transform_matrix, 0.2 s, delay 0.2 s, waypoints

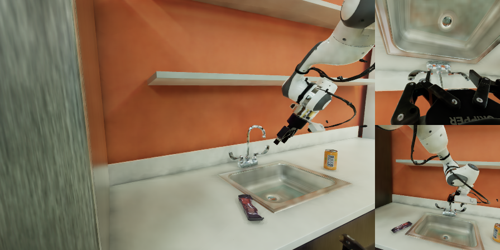R 622 -303 162, 47 26 -84, -34 94 9, 84. Camera -54 463 398, 92 -36 -14, -37 -93 -3
matrix: -0.813 -0.336 0.475 0.622 -0.238 0.937 0.256 -0.303 -0.531 0.095 -0.842 0.162; gripper: 0.084

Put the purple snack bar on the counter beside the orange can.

matrix: -0.866 -0.242 0.438 0.600 -0.170 0.966 0.197 -0.268 -0.471 0.096 -0.877 0.155
